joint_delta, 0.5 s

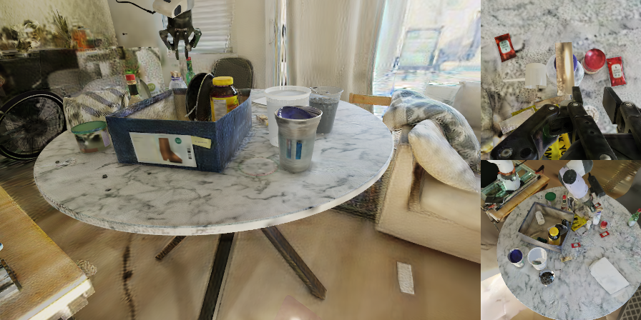R joints 13 28 -12 -97 45 134 94, 733 109 209, 27 45 -85, 86 -52 0, 30. Camera 92 -646 280, 69 56 -46, 61 -79 -5

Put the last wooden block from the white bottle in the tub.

R510481518460534536481499
